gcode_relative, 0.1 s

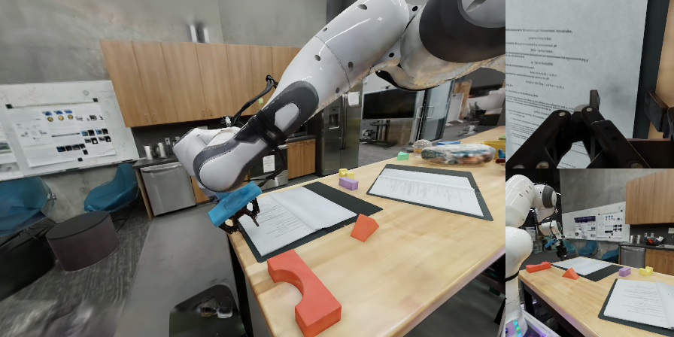R 567 272 23, -7 -40 -91, 17 90 -40, 45. Camera 152 499 369, 81 -51 -30, -56 -82 -10

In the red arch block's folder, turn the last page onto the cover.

G91 G1 X-0.2 Y-1.6 Z0.0 A0.0 B0.0 C0.0 S45.2
